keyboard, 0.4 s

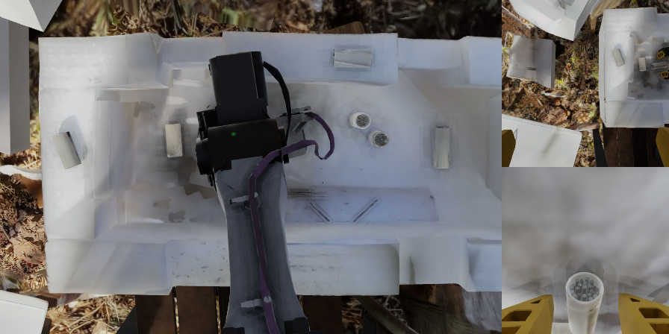R -68 852 -54, -26 96 -4, 19 1 -98, 39. L -313 480 -167, -2 88 48, 100 1 1, 93. Camera 869, -3 99 -10, 100 3 0

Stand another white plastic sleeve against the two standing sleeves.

R> d1 x27
